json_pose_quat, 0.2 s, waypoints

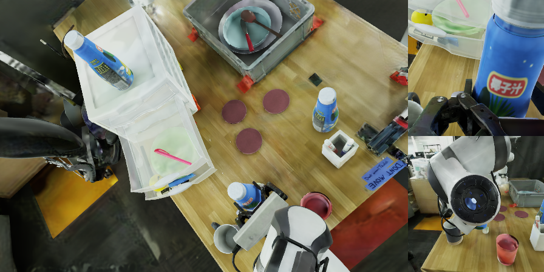R 539 -28 161, 53 67 -51, 79 -62 1, 67. Camera 467 -203 979, 26 35 -90, 11 -94 -33
{"arm": {"position": [0.539, -0.028, 0.161], "rotation": [0.212, -0.782, -0.382, -0.445], "gripper": 0.067}}

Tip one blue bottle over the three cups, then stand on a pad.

{"arm": {"position": [0.535, -0.026, 0.172], "rotation": [0.224, -0.774, -0.383, -0.452], "gripper": 0.027}}
